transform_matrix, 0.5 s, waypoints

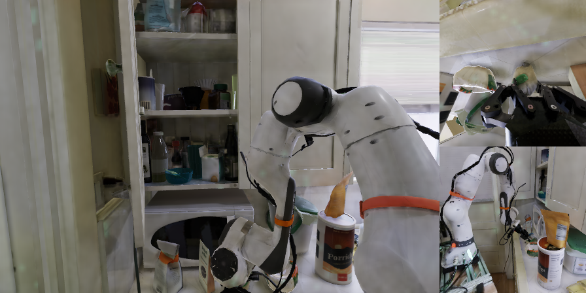R 505 -27 38, 51 -55 -66, 68 73 -8, 49. Camera -80 413 598, 85 -51 -10, -52 -86 -1
matrix: -0.524 0.680 0.514 0.505 0.410 0.730 -0.547 -0.027 -0.747 -0.076 -0.661 0.038; gripper: 0.049

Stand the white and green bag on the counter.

matrix: -0.512 0.680 0.524 0.500 0.415 0.730 -0.542 -0.028 -0.752 -0.060 -0.656 0.041; gripper: 0.083
